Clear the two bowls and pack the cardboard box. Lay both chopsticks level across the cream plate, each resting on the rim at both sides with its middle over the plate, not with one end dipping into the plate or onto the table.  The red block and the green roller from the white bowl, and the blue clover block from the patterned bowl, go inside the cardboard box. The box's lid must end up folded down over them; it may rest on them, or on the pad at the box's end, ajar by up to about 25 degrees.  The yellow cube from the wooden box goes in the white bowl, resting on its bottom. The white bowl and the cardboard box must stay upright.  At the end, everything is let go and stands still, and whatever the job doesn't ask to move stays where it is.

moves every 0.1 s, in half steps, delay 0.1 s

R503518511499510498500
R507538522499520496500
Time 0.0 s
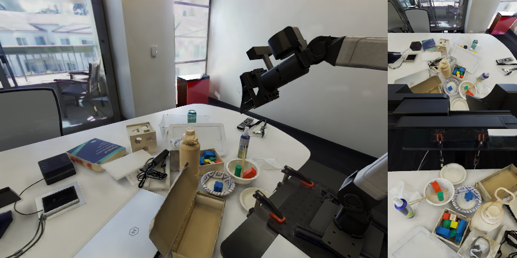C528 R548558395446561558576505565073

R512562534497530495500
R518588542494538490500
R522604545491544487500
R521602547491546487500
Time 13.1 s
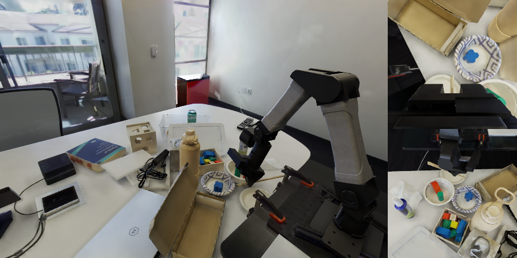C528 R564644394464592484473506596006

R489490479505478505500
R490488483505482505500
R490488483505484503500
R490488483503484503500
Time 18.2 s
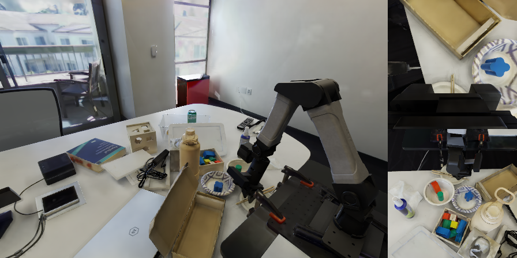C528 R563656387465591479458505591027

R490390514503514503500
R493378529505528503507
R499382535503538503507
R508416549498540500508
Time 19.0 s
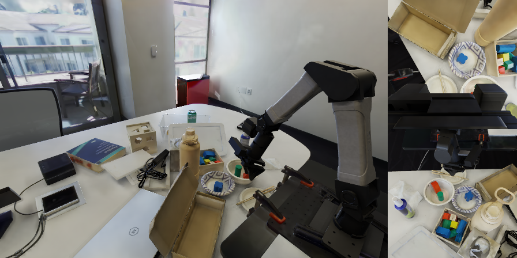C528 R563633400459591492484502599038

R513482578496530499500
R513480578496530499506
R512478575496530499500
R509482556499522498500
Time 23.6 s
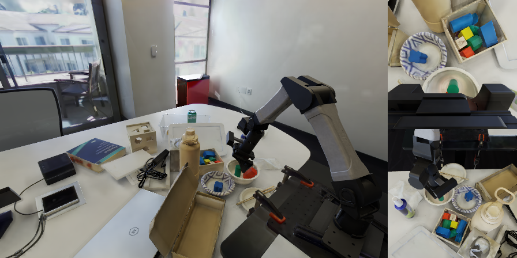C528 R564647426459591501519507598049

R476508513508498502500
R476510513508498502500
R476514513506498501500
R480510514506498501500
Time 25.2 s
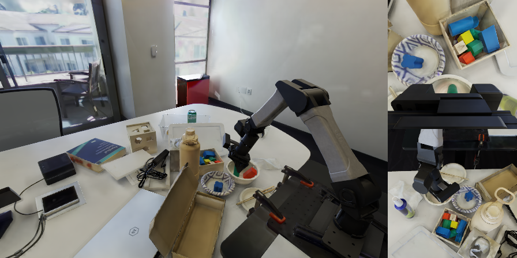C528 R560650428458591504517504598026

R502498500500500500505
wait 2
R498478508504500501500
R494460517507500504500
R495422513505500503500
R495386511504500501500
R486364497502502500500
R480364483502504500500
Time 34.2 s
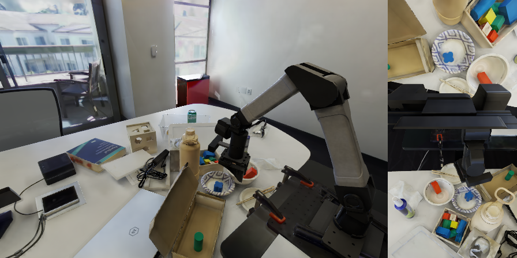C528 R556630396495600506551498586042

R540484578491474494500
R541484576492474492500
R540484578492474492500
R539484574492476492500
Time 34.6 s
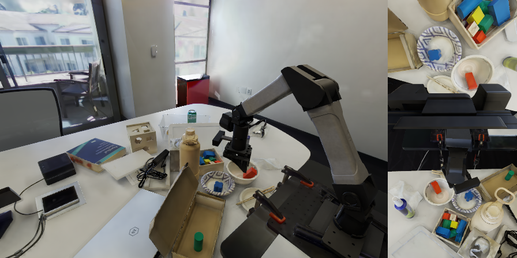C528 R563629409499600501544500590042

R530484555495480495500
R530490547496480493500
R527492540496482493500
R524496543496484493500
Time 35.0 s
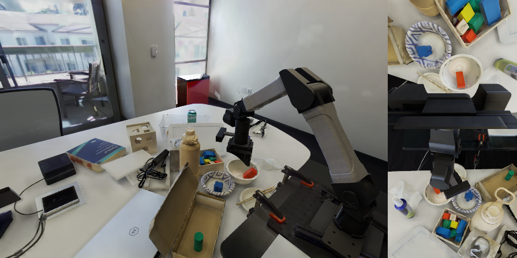C528 R567629416502600497538502592042

R520496542497486495500
R518500535501488496500
R512504526502490499500
R506508518502492499500
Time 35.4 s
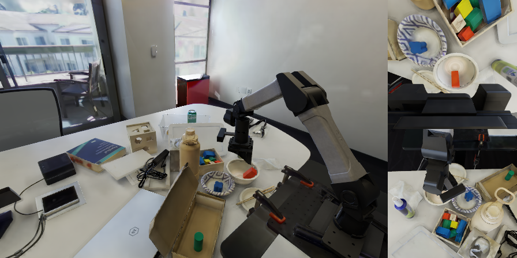C528 R570630420504600496535502594042

R502512517502494500500
R501514521504496501500
R500514523506496501500
R500508525506496501500
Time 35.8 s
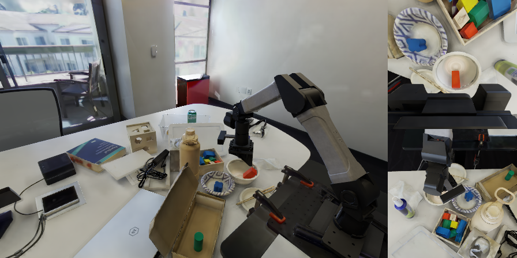C528 R571633419506600493534504594042

R498502526507496504500
R498498524507496504500
R496496526507496504500
R496496524507496504500
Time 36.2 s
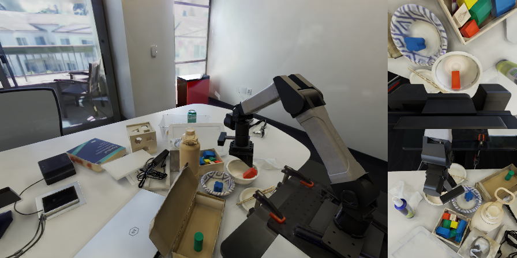C528 R571634420506600493534504594042

R496496524507496504500
R497496522507496504500
R496496517506498501500
R497496512
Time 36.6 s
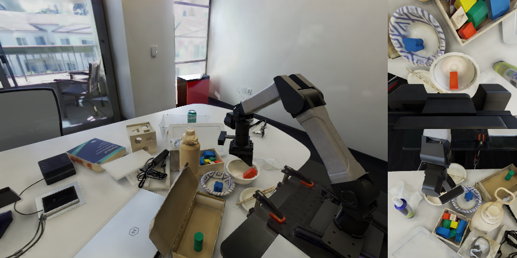C528 R571633422504600496532503595042

R497496505
hold
R501502494
R501502494
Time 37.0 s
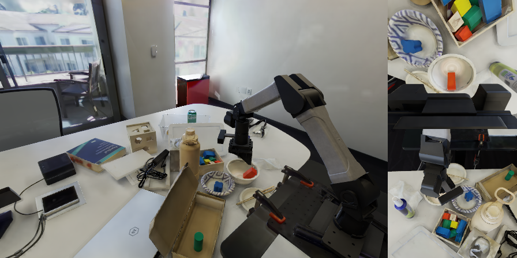C528 R571633423504600497532501595042

R501502494
R501502494
R501502494
R501502494
R501502494
R501502496
R501502496
R503502497
R503502497
R501502496
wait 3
R503520497
R503536497500498500500
R503552497
R501556502
R498536510
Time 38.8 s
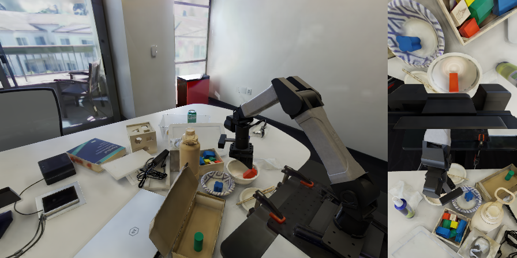C528 R572640420506600494532504595042

R494526515507498504500
R491522518507498506500
R490522516504498507500
R489530510502498507500
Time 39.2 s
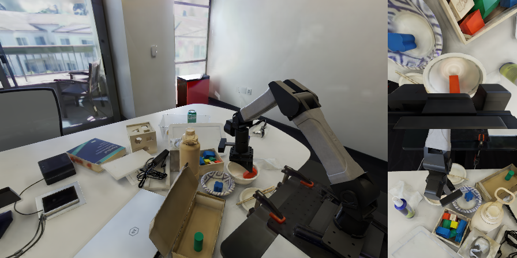C528 R573642421508600496532501595042

R490536508502498507500
R490540506502498509500
R489540503500498508500
R488546499498498510500
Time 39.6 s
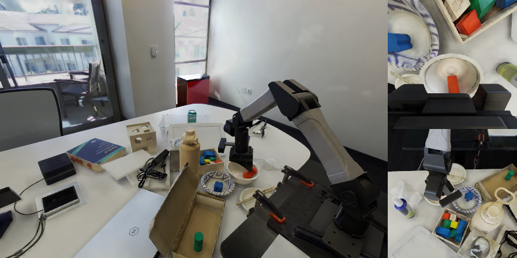C528 R573642423509600499532498595042

R489550493496498509500
R489554487491498510500
R488552481489498510500
R491530487492498508495
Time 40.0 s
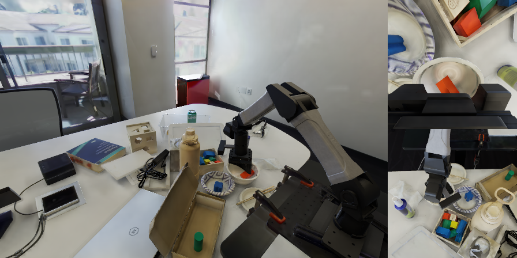C528 R573648423508600498532499595042

R487506503500498508495
R484494515504498509490
R486494513504498507490
R488492514504498507495
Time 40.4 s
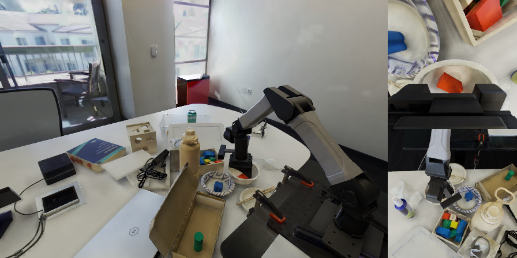C528 R573651420507600495532503595021

R488492514504498507490
R489492512504498507490
R491492510503498505490
R494492509503500503495
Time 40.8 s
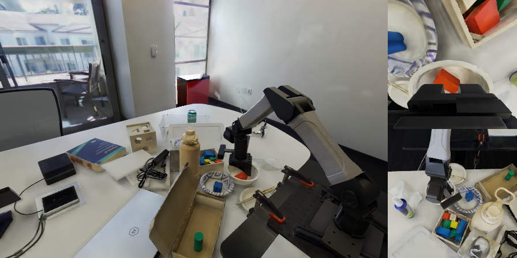C528 R572651421505600495531503595017

R496490507502500500492
R498490508
R499490506
R499490506502500500495
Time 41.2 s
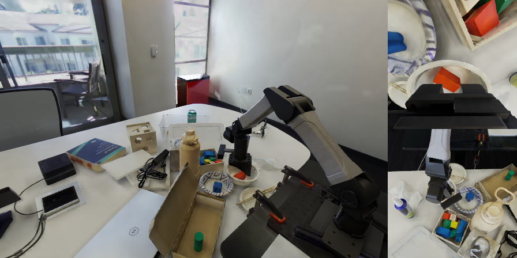C528 R572651421505600495531503595008

R499490506502500500495
R496492507
R496492507
R496492507
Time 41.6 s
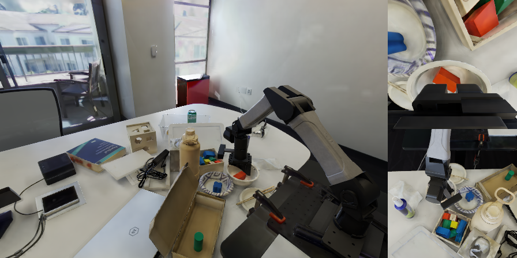C528 R572651422505600496531502595000

R499494504
hold
hold
hold
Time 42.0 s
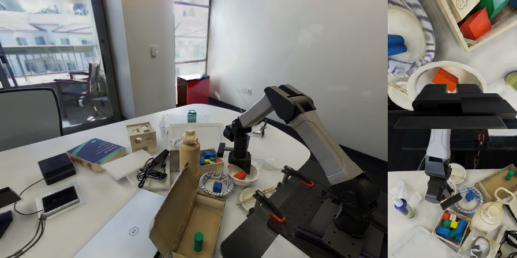C528 R572650422504600497531502595000

hold
R497486505503500503519
R490470514507498506519
R486466513505484512520
R488470507500472516500
R491482496495460519510
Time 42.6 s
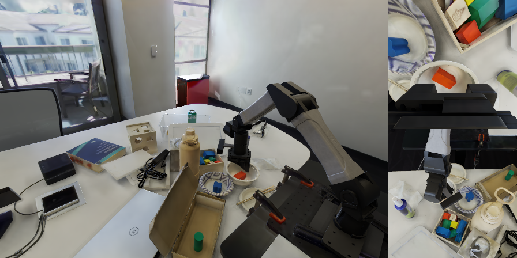C528 R570645425501600500528499596023

R495494486491456520507
R494500484488452522511
R489500487488450522507
R486496490490450524511
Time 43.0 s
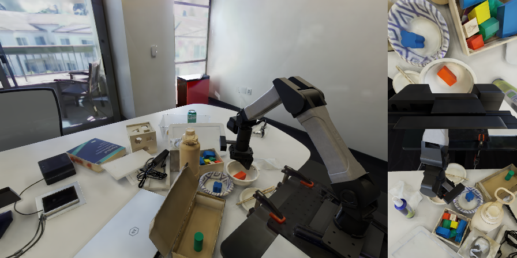C528 R569642425490599496505504600038

R487494486490448524507
R488496481488448524511
R491500479488448522507
R491506477488448522510
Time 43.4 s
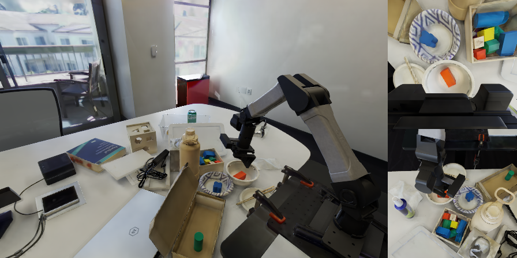C528 R567640427480598491484506599048

R491510477488448522506
R491514477488450524500
R488518481488450524500
R490522483488454522500
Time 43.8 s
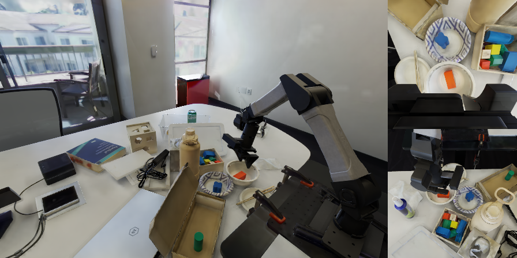C528 R565639426472594481458505591055

R489528487491458520500
R491536485490466516500
R495542478488478507500
R501544473487488503500
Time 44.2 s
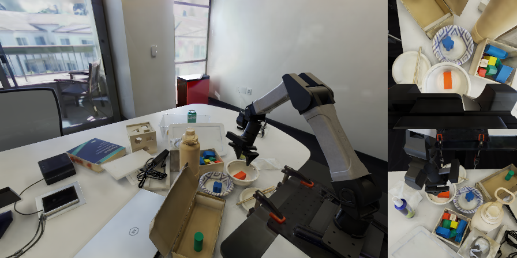C528 R563638428467592478443499582055

R501540473487494501500
R502538476488496499500
R504538476488498499500
R504538476488498497500
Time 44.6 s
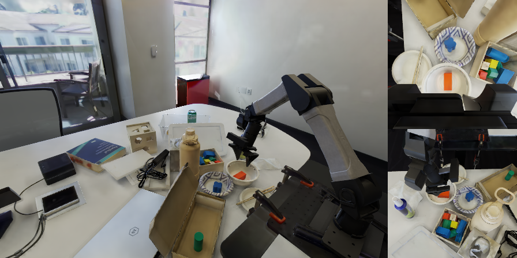C528 R563639428466591476441500581055

R505534479490498498500
R503520486
R500506494
hold
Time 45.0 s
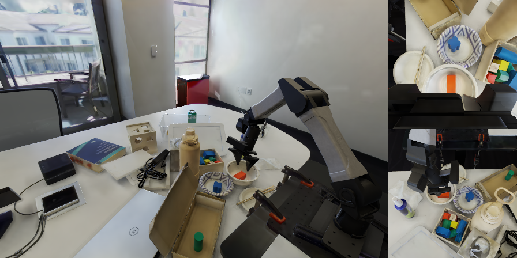C528 R564643425467590472440504580055

hold
R496514491
R492528483
R490540481
R488544483
R486534488
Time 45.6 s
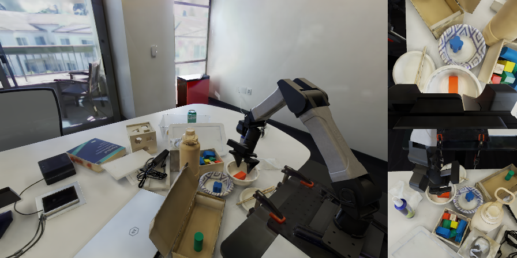C528 R564647423468590470440505580055

R485530492
R487524495
R489526495
R491522494
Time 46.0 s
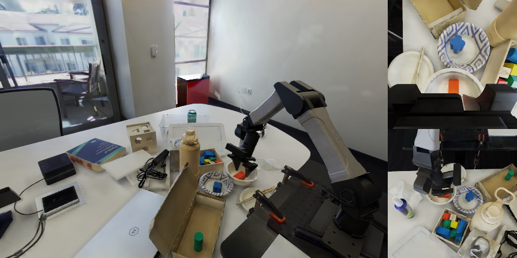C528 R562650422467590471439504579055

R492522492
R492522492
R490524489
R491526487
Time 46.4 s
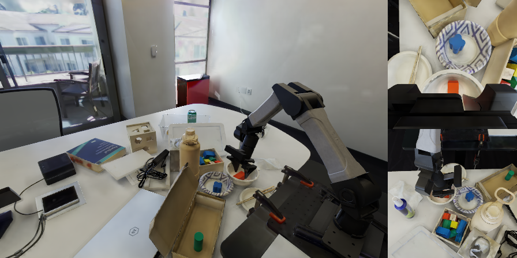C528 R562653422467590471440503580055

R493520488498504500495
R496514493498504500495
R495508495500504498490
R497508497500504498490
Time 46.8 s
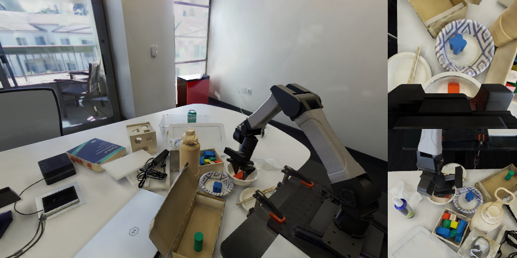C528 R561654421467590471440504580048

R497508495500504498490
R497508495500502498490
R500506494499502498490
R499504496499502498490
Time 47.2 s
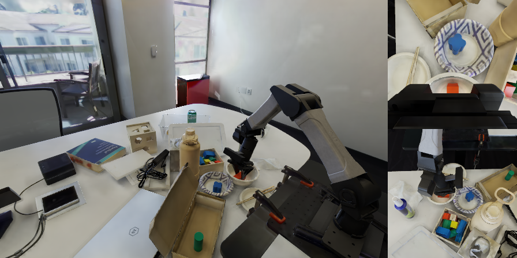C528 R561655421467590472441504580027

R500504498500500500490
R500504498500500500495
R500504498500500500495
R500504498500500500495
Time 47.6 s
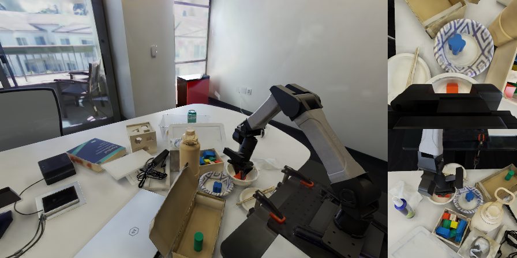C528 R561655421467590472441504581027

R500504498500500500505
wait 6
R496484507504500501500
R494466517508500502500
R495430513506500501500
R495394511504500501500
R485366500502502500500
R480348491502506500500
R466376471504516501500
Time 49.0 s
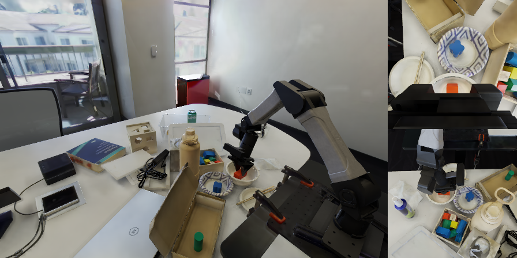C528 R559644420467590471442505581027

R457412450502528500500
R455452433500534500500
R451472434500538502500
R445476449505540505500
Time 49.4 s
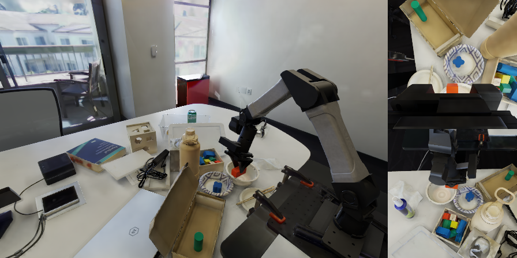C528 R554638406468590472451510587027

R437468462510542509500
R431462470514542510500
R429462472516542510500
R431466470514544510500
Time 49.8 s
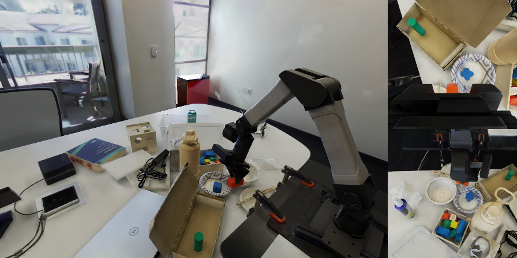C528 R547639394465591477466511594027

R434470469515544508500
R436470467513544507500
R434470467513544507500
R434468467512544509500
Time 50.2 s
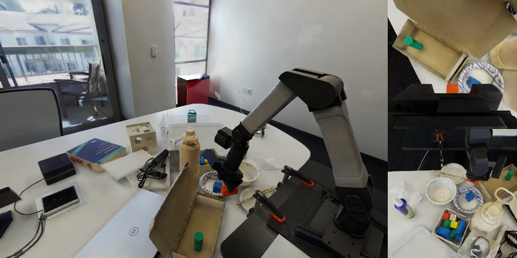C528 R540640384464592484481510598027

R432468466512546509500
R433468464512546509500
R433470463512546509500
R432470460512546511500
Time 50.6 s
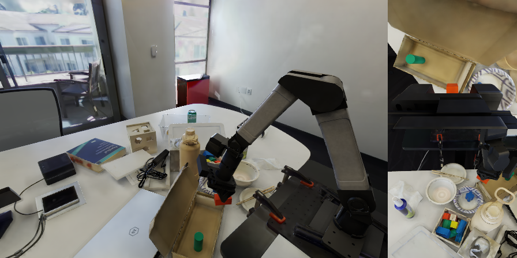C528 R531641372463593493500507600027

R434470461510546511500
R432468460510546511500
R432470460508546510500
R437488464508544510500
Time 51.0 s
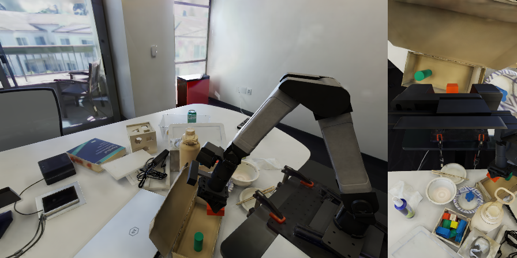C528 R524641361463593502517505598027

R437504472508540510500
R450506494506530508500
R465518508506522508500
R475520518506514508500
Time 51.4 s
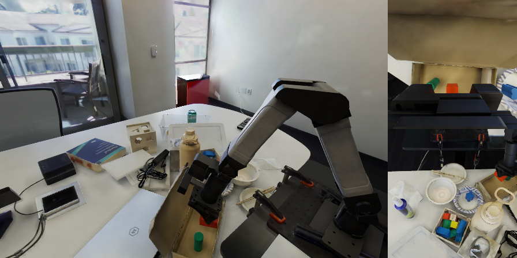C528 R519645354463593507529504596027

R472522520506510510500
R476516521506506508500
R479512519504504507500
R479506519504504507500
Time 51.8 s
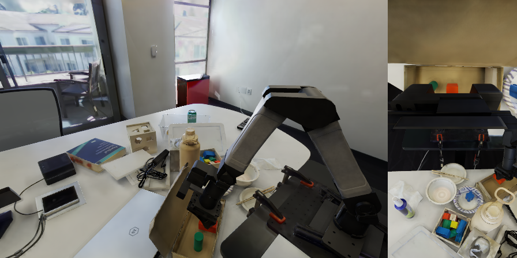C528 R519650355463592509532504595027

R479504519504504507500
R479500517504502507500
R479500517504502507500
R479500517504502507500
